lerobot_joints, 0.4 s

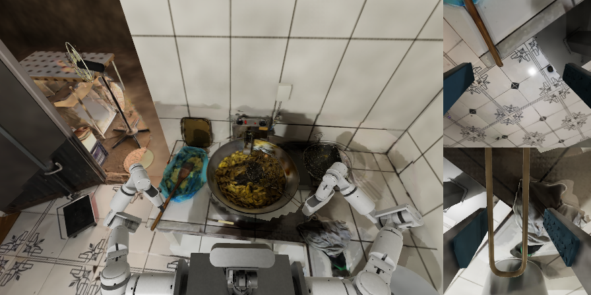R joints -18 47 34 -95 79 114 12, 389 -400 258, -3 -2 -100, 56 -83 0, 54. L joints -141 -65 123 -108 -63 131 -16, 413 426 294, -4 -3 -100, -63 -77 5, 94. Camera -96 29 1348, 66 4 -75, 3 -100 -3
{"right_j1.pos": -18.1, "right_j2.pos": 46.8, "right_j3.pos": 34.3, "right_j4.pos": -95.3, "right_j5.pos": 78.7, "right_j6.pos": 114.4, "right_j7.pos": 12.1, "right_grip.pos": 58, "left_j1.pos": -141.0, "left_j2.pos": -65.3, "left_j3.pos": 123.3, "left_j4.pos": -107.6, "left_j5.pos": -62.6, "left_j6.pos": 130.7, "left_j7.pos": -15.7, "left_grip.pos": 100}

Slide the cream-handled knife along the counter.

{"right_j1.pos": -15.3, "right_j2.pos": 47.2, "right_j3.pos": 35.5, "right_j4.pos": -94.6, "right_j5.pos": 80.8, "right_j6.pos": 117.3, "right_j7.pos": 12.6, "right_grip.pos": 58, "left_j1.pos": -141.0, "left_j2.pos": -65.3, "left_j3.pos": 123.3, "left_j4.pos": -107.6, "left_j5.pos": -62.6, "left_j6.pos": 130.7, "left_j7.pos": -15.7, "left_grip.pos": 100}
